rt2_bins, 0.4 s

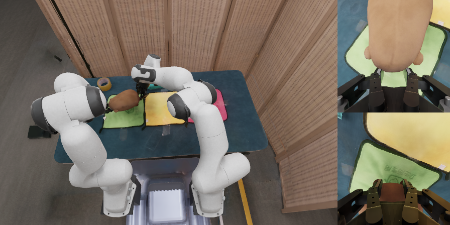R 583 175 95, -21 39 -90, -87 -50 -1, 40. L 485 368 101, 27 -37 -89, -84 -54 -3, 40. Camera -190 -37 1149, 52 1 -86, 0 -100 -1

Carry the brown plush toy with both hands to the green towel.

0 128 128 106 129 128 129 134 127 128 106 128 129 127 136
